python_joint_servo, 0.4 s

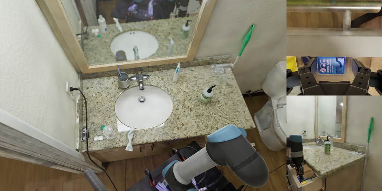R joints -279 -65 132 -158 -88 114, 454 76 -106, 2 3 -100, -85 53 0, 60. Camera -154 208 1213, 29 35 -89, 77 -64 0
arm.servo_j([-4.861, -1.126, 2.302, -2.761, -1.537, 1.982])
arm.gripper.move(0.060)

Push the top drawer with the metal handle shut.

arm.servo_j([-4.859, -1.206, 2.288, -2.665, -1.543, 1.984])
arm.gripper.move(0.061)
